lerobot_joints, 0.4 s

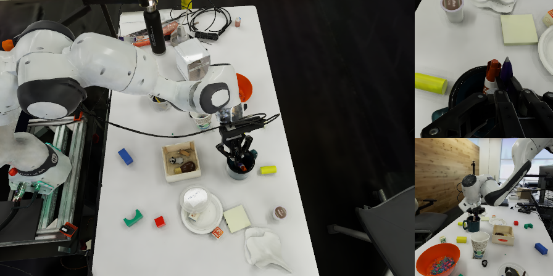R joints 0 39 8 -96 -57 124 -60, 697 -56 121, 16 -62 -77, -97 -25 1, 12. Camera 565 -399 999, 3 45 -89, 100 -8 -1
{"j1.pos": -0.1, "j2.pos": 38.6, "j3.pos": 7.6, "j4.pos": -95.7, "j5.pos": -57.1, "j6.pos": 123.9, "j7.pos": -59.6, "grip.pos": 14}

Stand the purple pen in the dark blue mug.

{"j1.pos": -0.1, "j2.pos": 37.8, "j3.pos": 7.6, "j4.pos": -96.3, "j5.pos": -57.1, "j6.pos": 123.9, "j7.pos": -59.7, "grip.pos": 0}
